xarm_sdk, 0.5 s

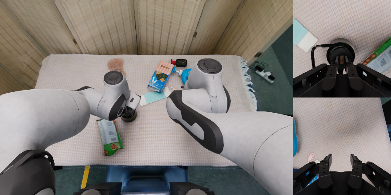R 423 -208 188, -1 0 -100, -92 40 0, 45. L 455 93 89, 0 0 -100, -90 43 0, 13. Camera 157 -29 870, 43 1 -90, -1 -100 -1
right.set_servo_cartesian([423.3, -207.6, 188.0, 179.7, -0.2, -113.5])
right.set_gripper_position(454)
left.set_servo_cartesian([454.5, 93.0, 88.5, 180.0, 0.0, -115.6])
left.set_gripper_position(132)

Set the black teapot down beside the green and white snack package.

right.set_gripper_position(455)
left.set_servo_cartesian([454.1, 89.5, 79.3, 180.1, 0.0, -115.4])
left.set_gripper_position(1)
